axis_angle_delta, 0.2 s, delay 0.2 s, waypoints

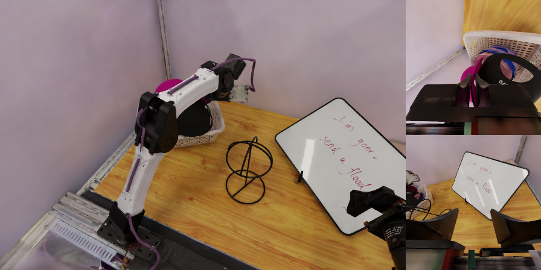R 262 -278 236, 98 6 -21, 0 -96 -29, 85. L 541 273 204, 59 35 -73, -70 -23 -68, 8. Camera -121 -4 732, 62 28 -73, 41 -91 -1

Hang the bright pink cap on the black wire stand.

right position: 0.0 0.0 0.0
left position: -1.7 -1.0 3.9; rotation: 0.34 -0.79 0.52 0.5; gripper: 0.0
